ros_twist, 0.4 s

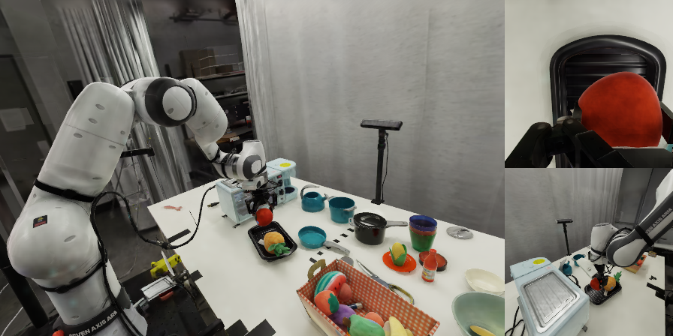R 600 173 103, 0 1 -100, 95 -30 0, 70. Camera 121 -551 636, 51 80 -33, 80 -58 -16

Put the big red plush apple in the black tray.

twist: {linear: {x: 0.001, y: 0.000, z: 0.001}, angular: {x: 0.00, y: 0.00, z: 0.00}}
gripper: {position: 0.030}
